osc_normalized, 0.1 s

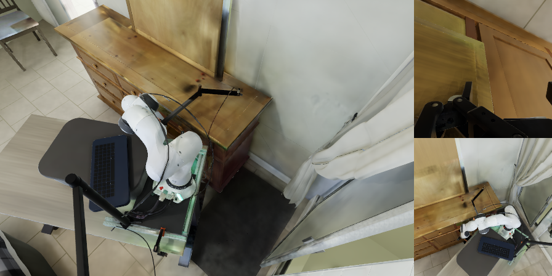R 492 412 -360, 43 10 -90, 0 99 11, 88. Camera -402 -213 1071, 53 11 -84, 20 -98 0

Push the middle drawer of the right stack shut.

[0.068, -0.034, -0.008, -0.032, -0.041, 0.005, -1.00]
